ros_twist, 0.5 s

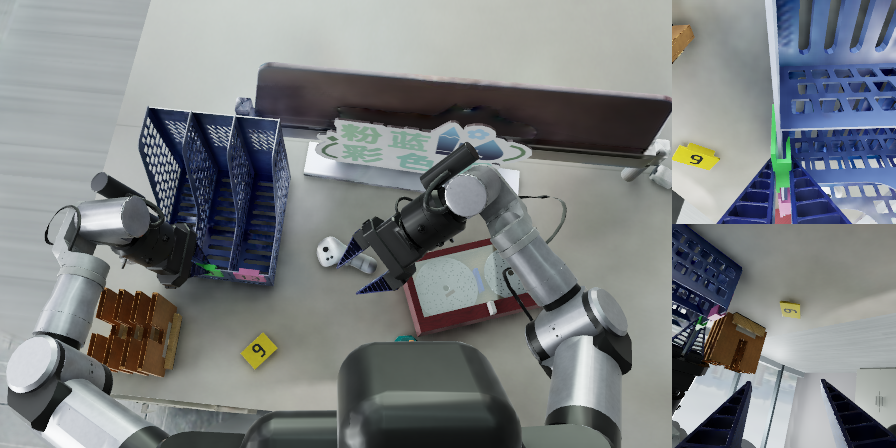R 334 20 200, -29 67 -68, -77 -58 -25, 57. L 385 311 94, -4 -34 -94, 99 -13 0, 13. Camera 71 49 1255, 33 0 -94, -2 -100 0

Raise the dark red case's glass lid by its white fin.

right_twist: {linear: {x: 0.000, y: 0.000, z: 0.000}, angular: {x: 0.00, y: 0.00, z: 0.00}}
right_gripper: {position: 0.058}
left_twist: {linear: {x: 0.000, y: -0.002, z: -0.002}, angular: {x: 0.00, y: 0.00, z: -0.01}}
left_gripper: {position: 0.029}
